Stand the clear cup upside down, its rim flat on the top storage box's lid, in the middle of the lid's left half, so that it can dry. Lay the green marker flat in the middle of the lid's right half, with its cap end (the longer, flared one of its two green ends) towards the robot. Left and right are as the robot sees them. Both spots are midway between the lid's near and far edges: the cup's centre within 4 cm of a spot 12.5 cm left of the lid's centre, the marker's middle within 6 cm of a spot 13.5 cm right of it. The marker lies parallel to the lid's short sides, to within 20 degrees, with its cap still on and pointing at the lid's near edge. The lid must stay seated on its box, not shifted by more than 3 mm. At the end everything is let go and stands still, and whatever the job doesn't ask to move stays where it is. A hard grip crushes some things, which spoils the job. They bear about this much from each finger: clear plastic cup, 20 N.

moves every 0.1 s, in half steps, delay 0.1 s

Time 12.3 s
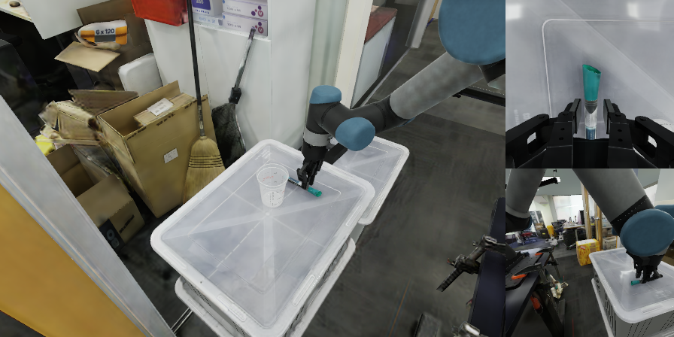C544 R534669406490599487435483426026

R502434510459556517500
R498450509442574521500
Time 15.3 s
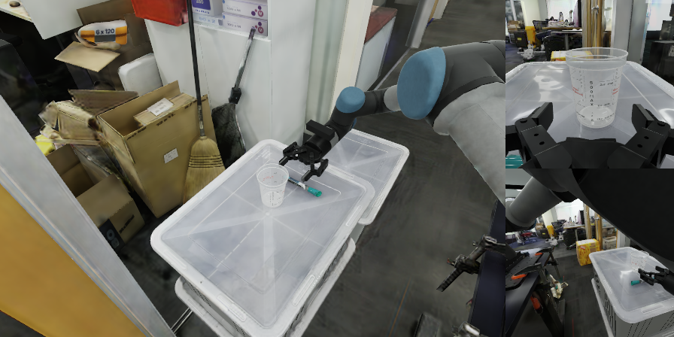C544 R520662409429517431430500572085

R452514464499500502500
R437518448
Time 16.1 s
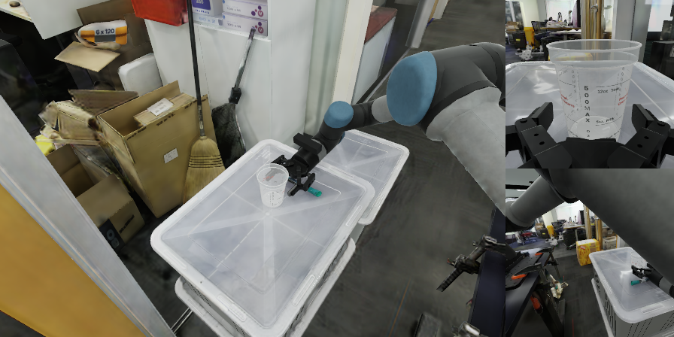C544 R508668398429516431431500572085

R485494490
R490492494
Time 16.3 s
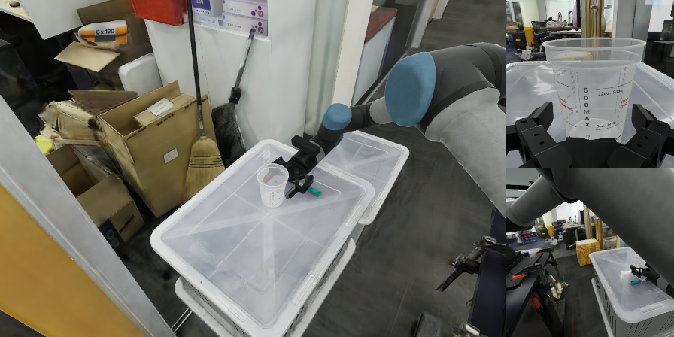C544 R507668397429516431431500572085

R493492496
R494492498
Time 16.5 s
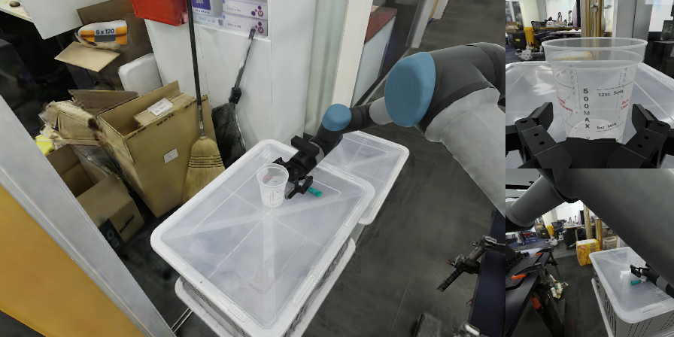C544 R506668397429516431431500572085

R494492498
R496494499
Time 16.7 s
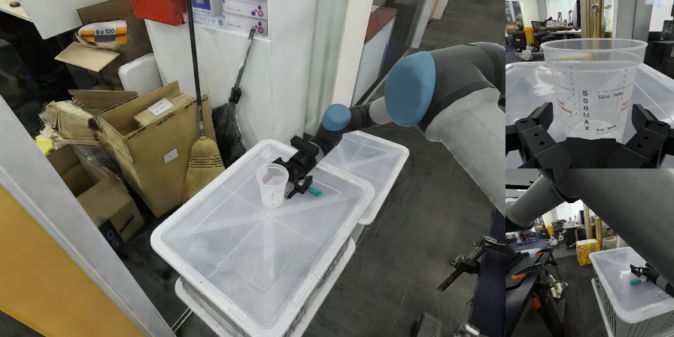C544 R506667397429516431431500572085

R497496500
hold
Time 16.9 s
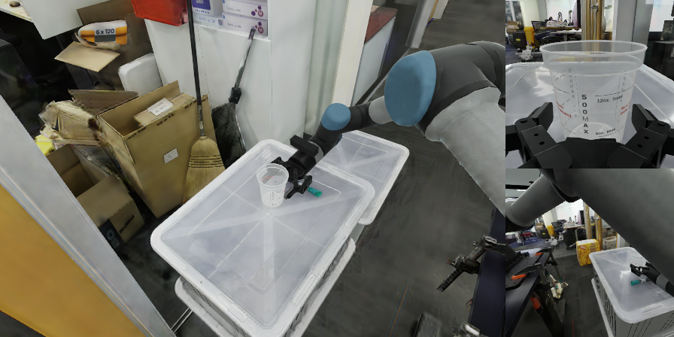C544 R506667397429516431430500572085

hold
hold
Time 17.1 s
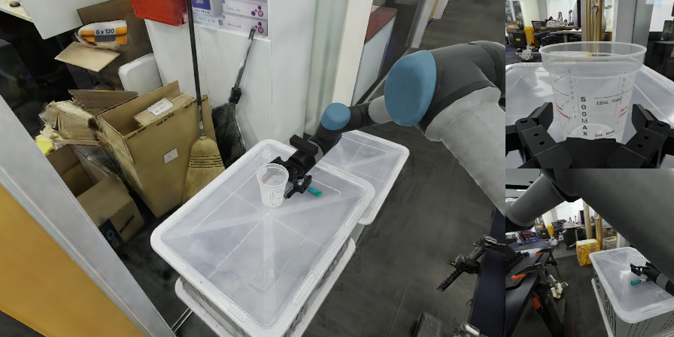C544 R506667397429516431430500572085

hold
R502502501499500502491
R502500501499500502491
R502502501499500502491
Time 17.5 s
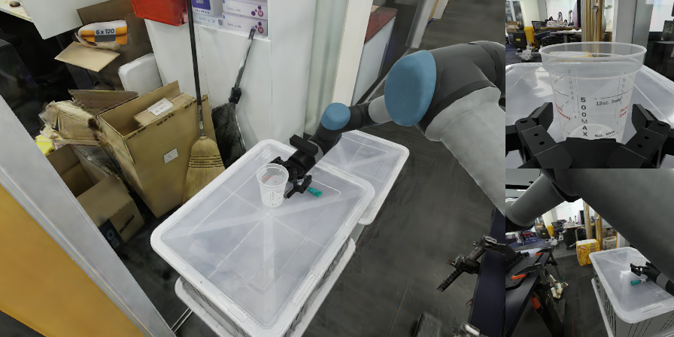C544 R506667397429516431430500572085

R503504500
R501502498
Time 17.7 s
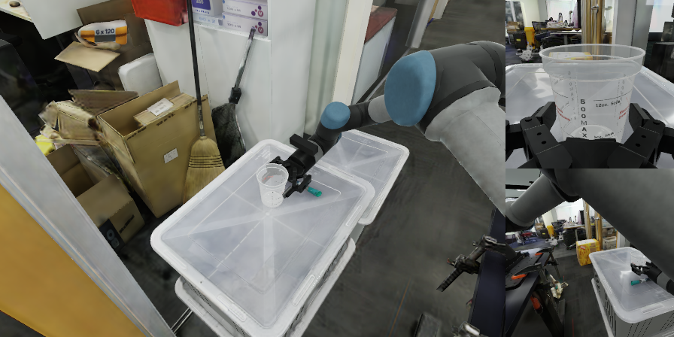C544 R505666397429516431430500572078

R501498498
R501478498
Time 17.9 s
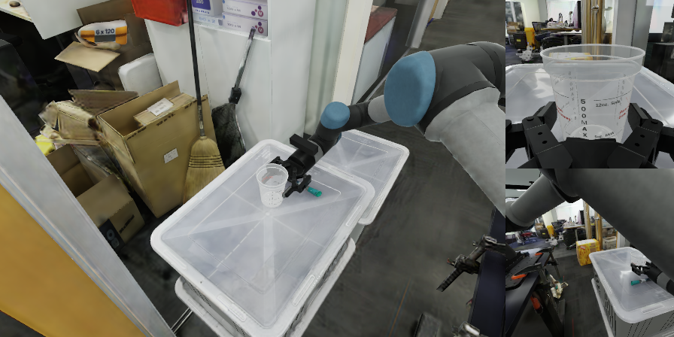C544 R505666397429515431430500572077

R501458498
R503436500
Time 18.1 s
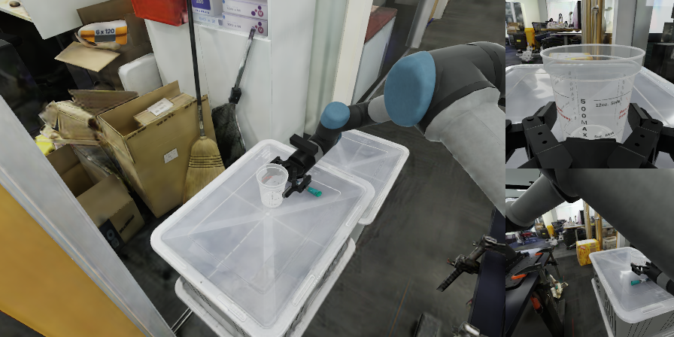C544 R505666397429515431430500572077

R502420501
R502424501
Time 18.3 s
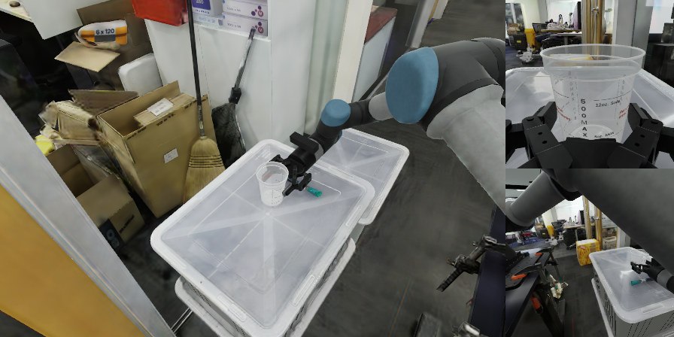C544 R506663397429515431430500572077

R502432501
R502452501
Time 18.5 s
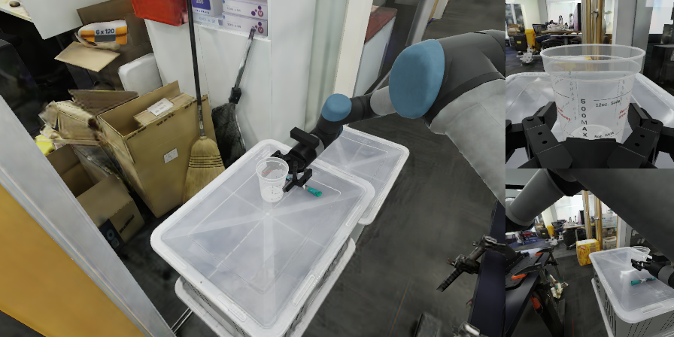C544 R506657397429515431430500572077

R502468501
R502480501
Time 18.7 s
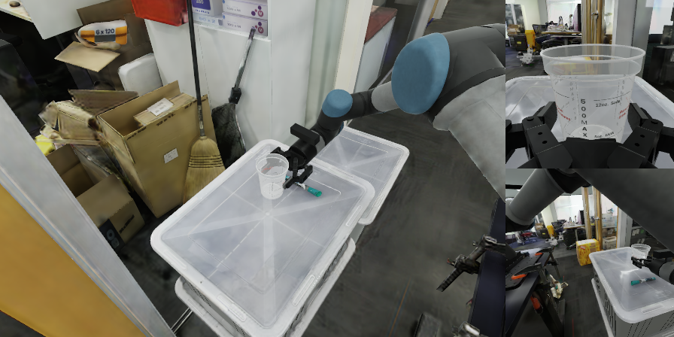C544 R506655397429515431430500572077

R502486501
R502492501
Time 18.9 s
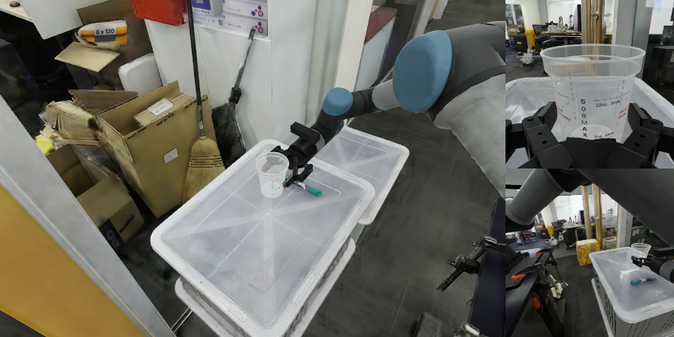C544 R506654397429515431430500572077

R502496501
hold
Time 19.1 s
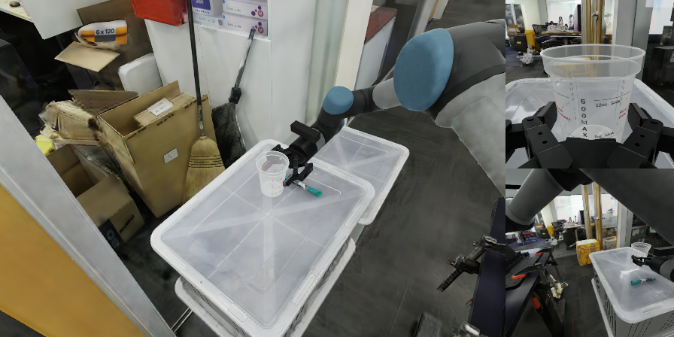C544 R506653397429515431430500572077

hold
hold
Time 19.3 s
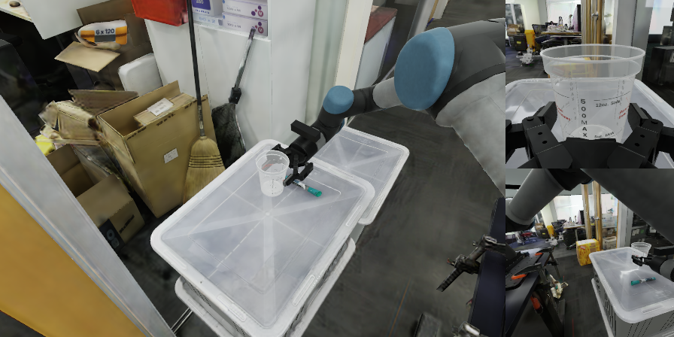C544 R506653397429515431430500572077

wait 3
R500512500
R500518500
R500534500
R498546499
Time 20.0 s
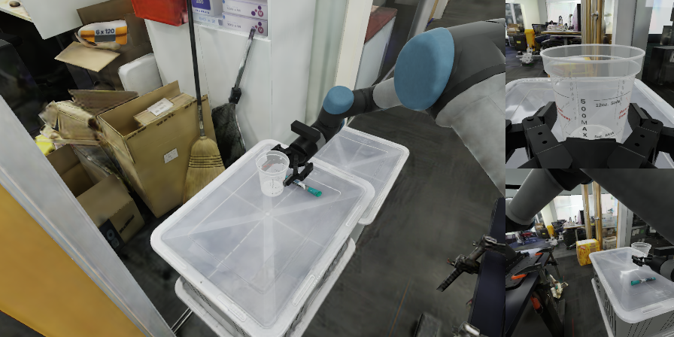C544 R506654397429515431430500572077

R500558497
R500564497
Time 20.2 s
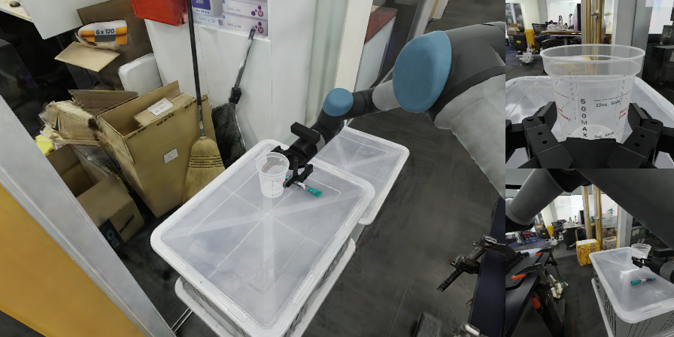C544 R506656397429515431430500572077

R500564497
R500562497
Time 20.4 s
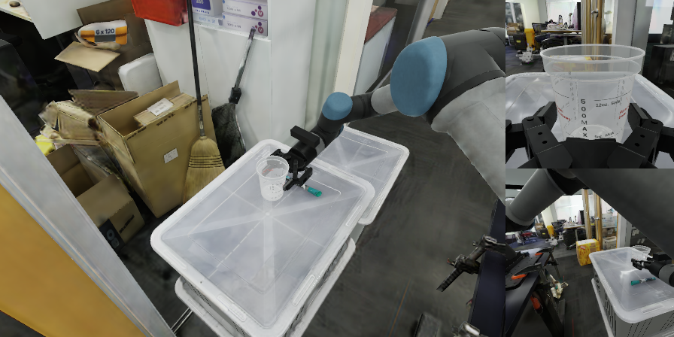C544 R506660397429515431430500572077

R500552497
R498542499
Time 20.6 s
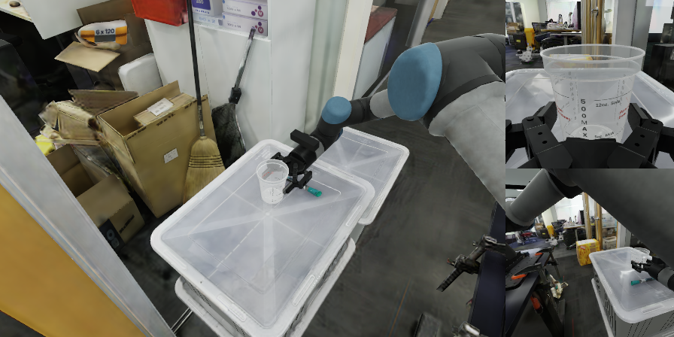C544 R506663397429515431430500572077

R498528499500500500509
R498518499500500500509
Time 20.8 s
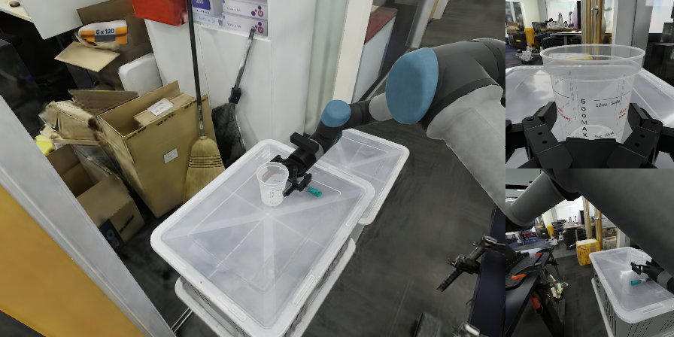C544 R506665397429515431430500572077

R500512497500500500509
R500510497498500499509
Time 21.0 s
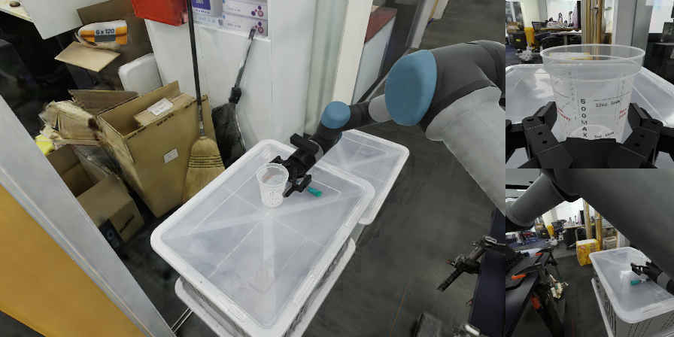C544 R506666397429515431430500572080

R500508497
R500506497
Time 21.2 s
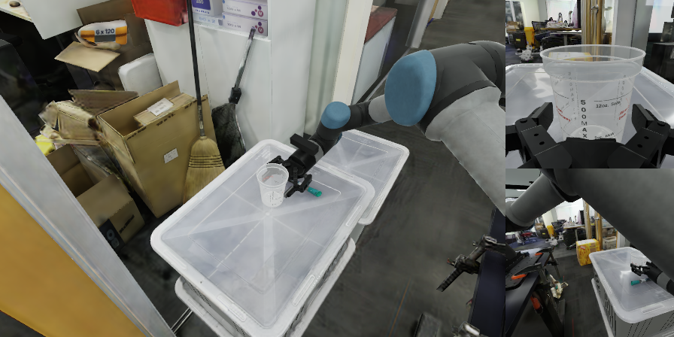C544 R506666397429515431430500572085

R500504497
hold
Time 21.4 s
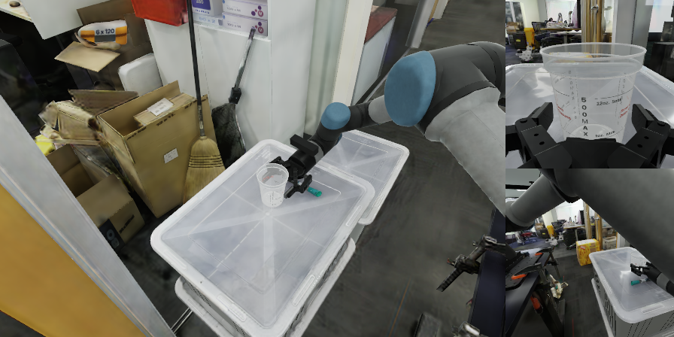C544 R506667397429515431430500572085

hold
hold
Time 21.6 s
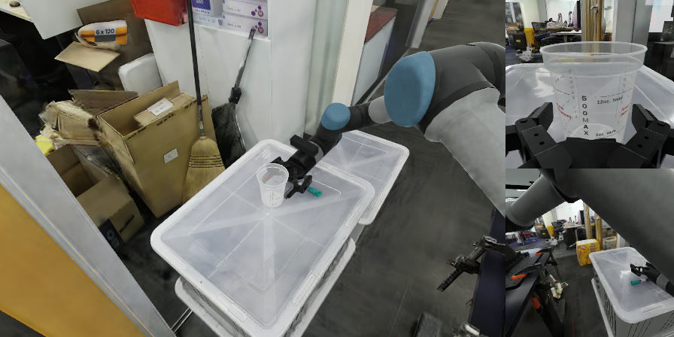C544 R506667397429515431430501572085

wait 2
R500498500502500501491
R500498500502500501491
R500500500502500501491
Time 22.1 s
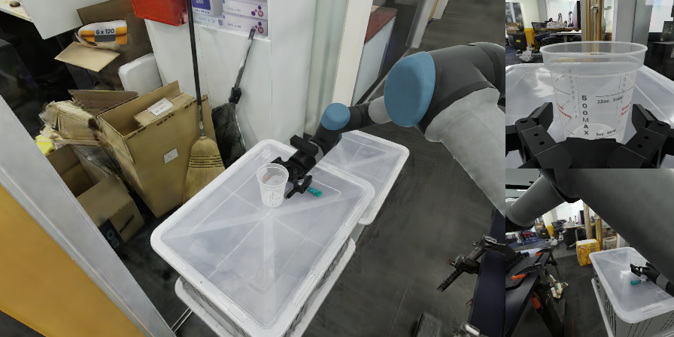C544 R506667397429515431430500572085

hold
R500494500
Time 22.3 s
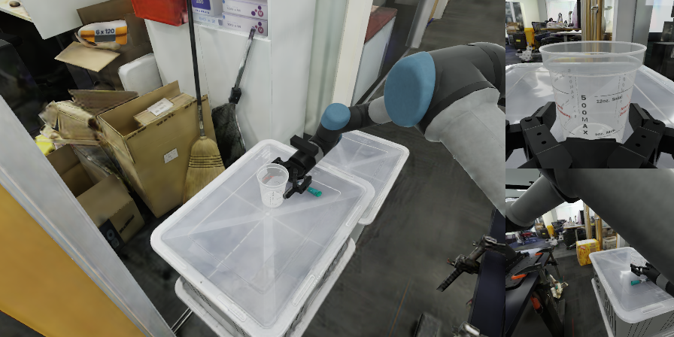C544 R506667397429515431430500572077

R500490500
R499470502
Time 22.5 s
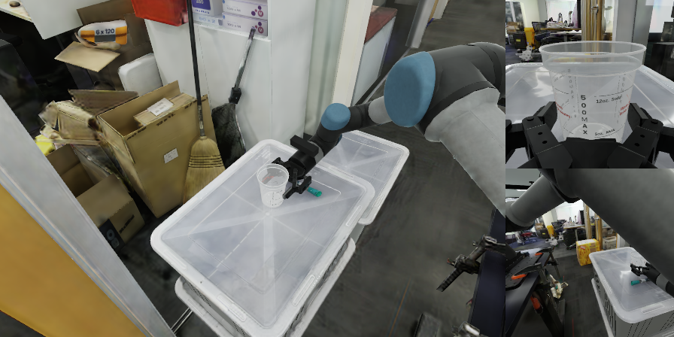C544 R506667397429515431430500572077

R499450502
R499430502
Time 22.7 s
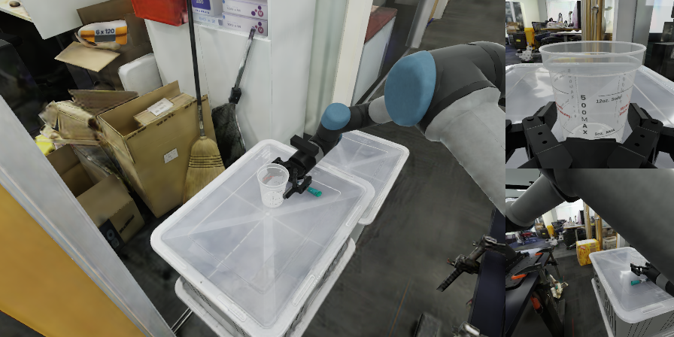C544 R506666397429515431430500572077

R499416502
R499422502
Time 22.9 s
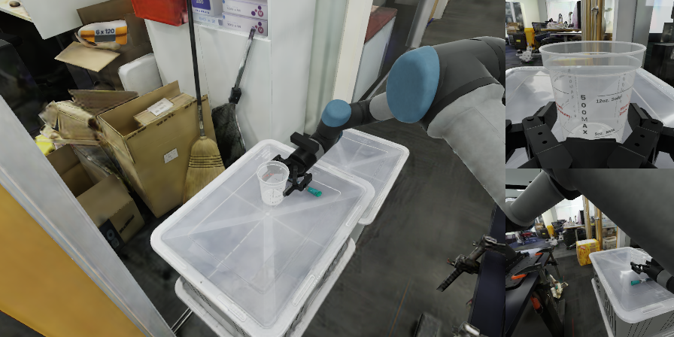C544 R506663397429515431430500572077

R499432502
R499452502
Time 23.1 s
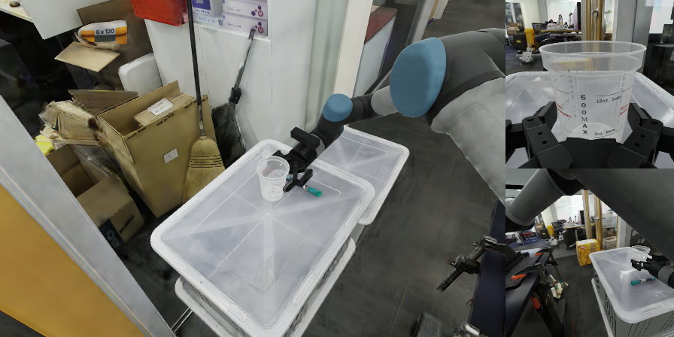C544 R506657397429515431430500572077

R499468502
R499480502
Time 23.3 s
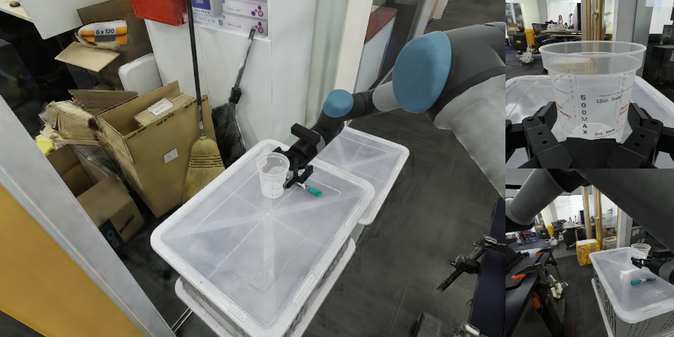C544 R506655397429515431430500572077

R499486502
R499490502
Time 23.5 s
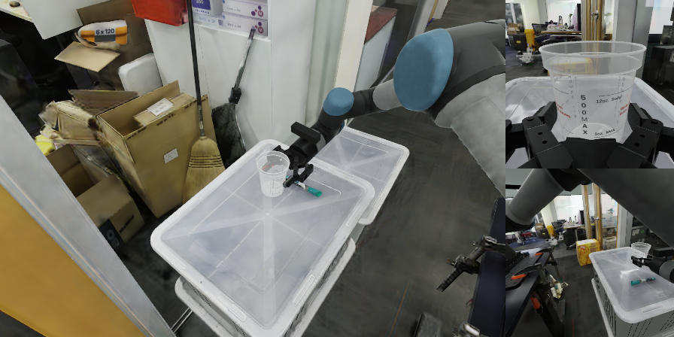C544 R506654397429515431430500572077

R499494502
hold
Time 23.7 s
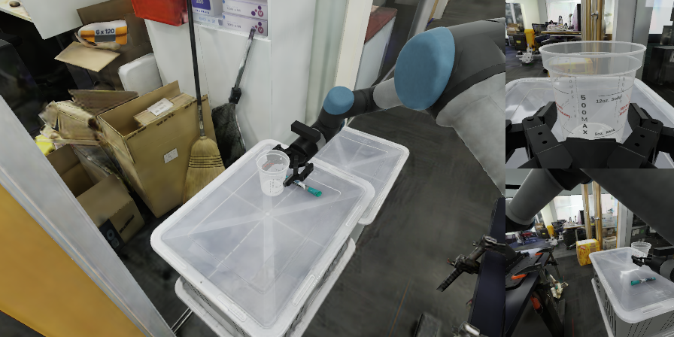C544 R506653397429515431430500572077

hold
hold
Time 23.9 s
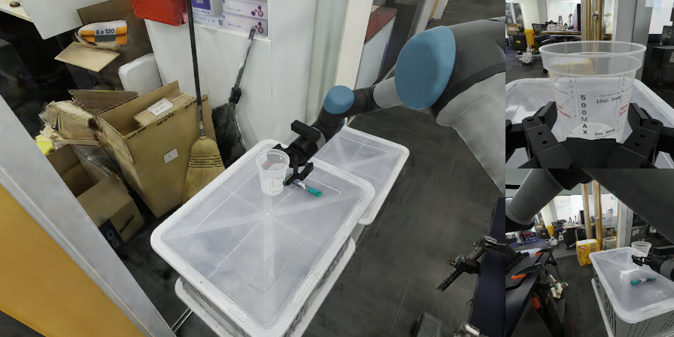C544 R506653397429515431430500572077

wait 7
R500502500502500501500
R500498497505498504500
R497492492512496510500
R495484488518494518500
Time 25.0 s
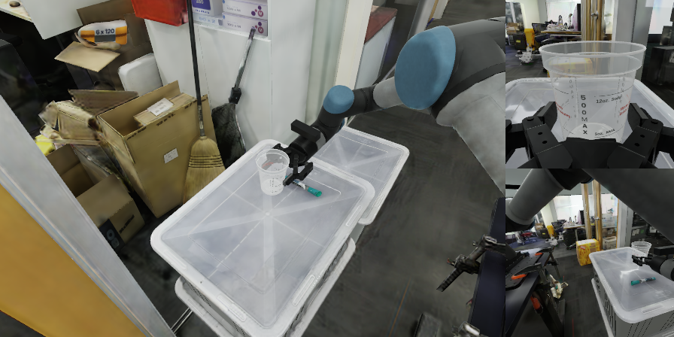C544 R506653397429516431430499572077

R489472480531490532500
R485462474541486541500
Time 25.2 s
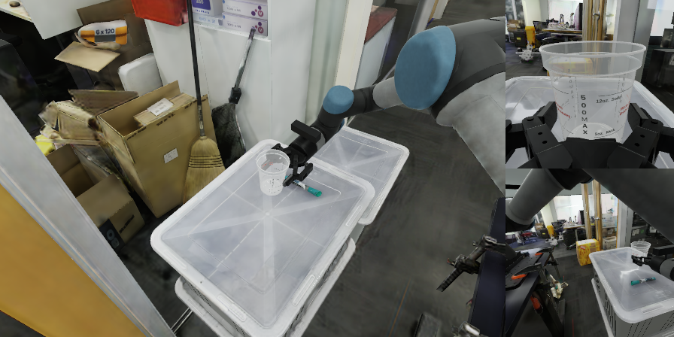C544 R505652396429515431430494571077

R479456463555482555500
R475454455566478567500
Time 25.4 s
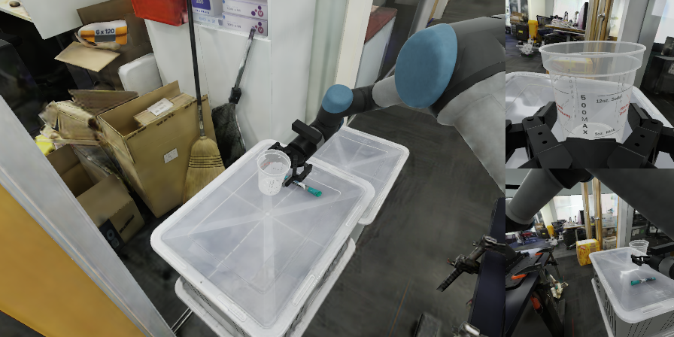C544 R504650394430515430429479567077

R469458444577474582500
R464462437586470593500
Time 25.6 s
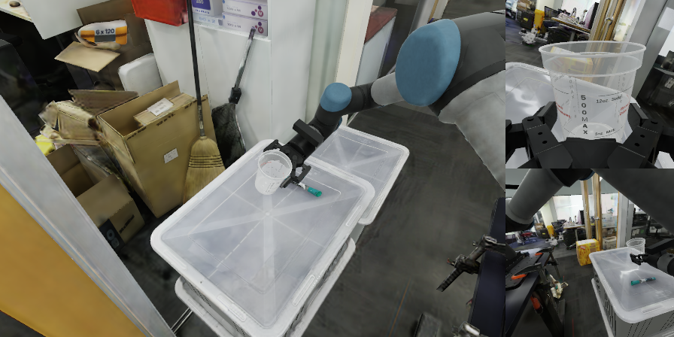C544 R503648392431515430429465562077

R458472429596468606500
R455478424602464614500
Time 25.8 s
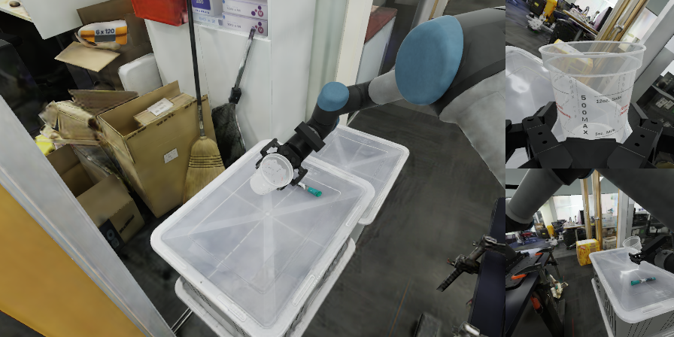C544 R501647389432515428435443549077

R450484417607464624500
R448488413609462631500
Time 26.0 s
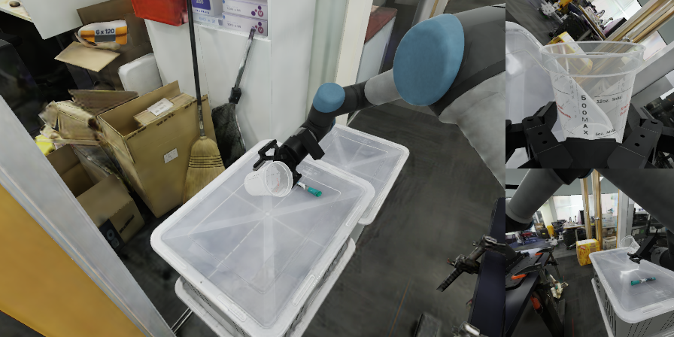C544 R497645383435515426453416525077

R446490409611460635500
R445492408611460641500
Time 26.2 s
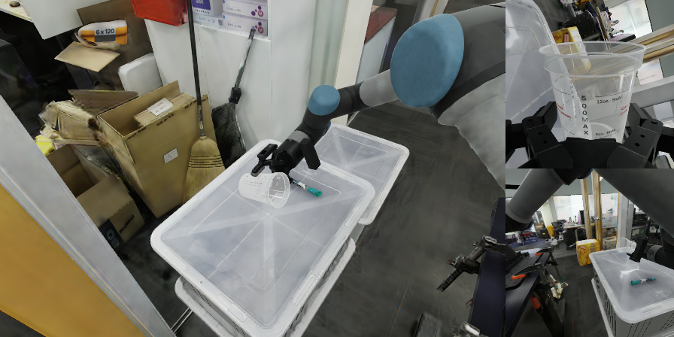C544 R494645378437514424476403502077

R446492406610460642500
R446492406607460645500
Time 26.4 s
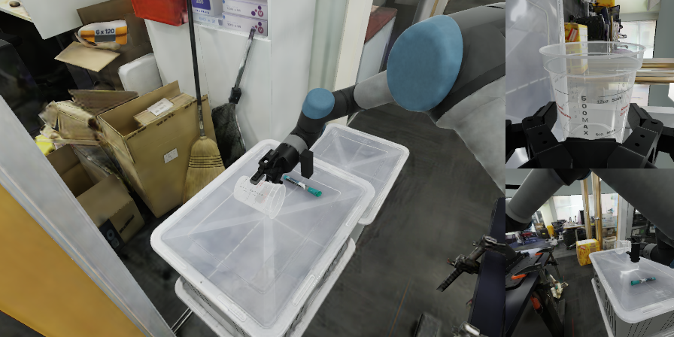C544 R491645373439514422503402480077

R446492409603462641500
R448492410597462639500
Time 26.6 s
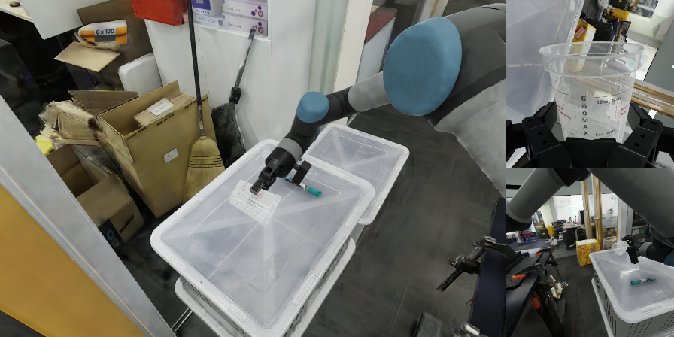C544 R488645368441514420531413462077

R451492416588466628500
R454492421580468619500
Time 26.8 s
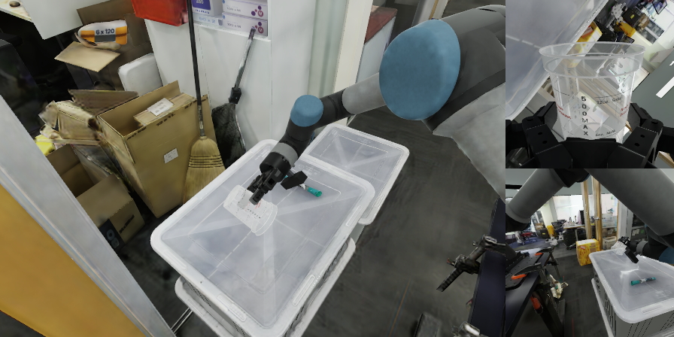C544 R486645364443514419550428452077

R461492432566472601500
R466492442556476588500
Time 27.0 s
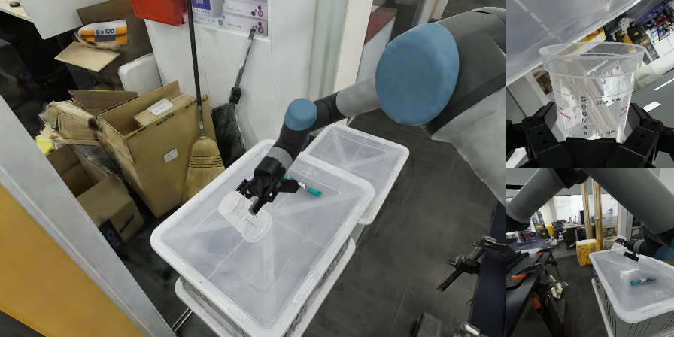C544 R483645359445513417569452446077

R472492452543482569500
R477492462534486556500
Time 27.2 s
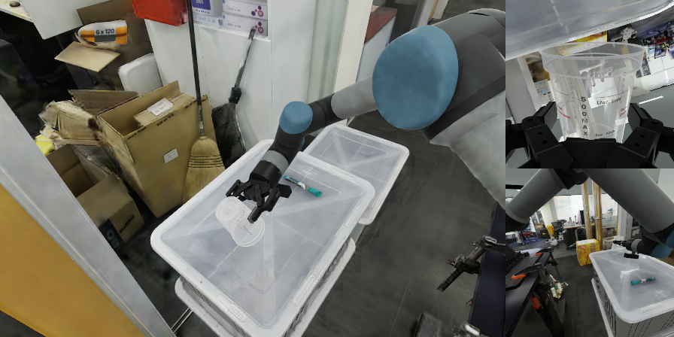C544 R481645355447513416581478446077

R484494473524490539500
R487494481516492527500
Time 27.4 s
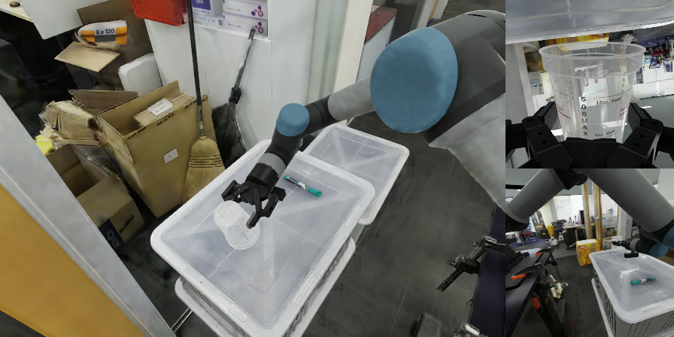C544 R480645353448513416584487447077

R492494488510496516500
R495494493505498510500
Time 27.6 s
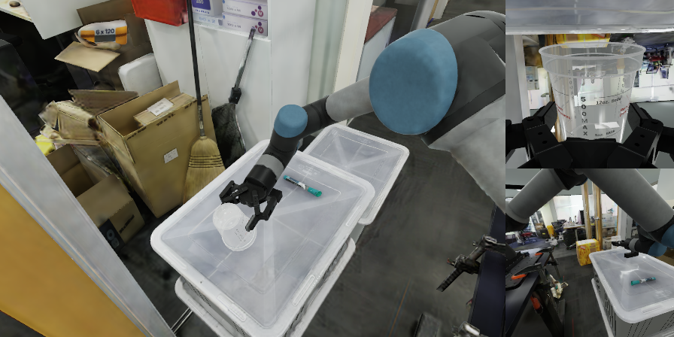C544 R479645352449513415585496448077

R498494496
R498494499
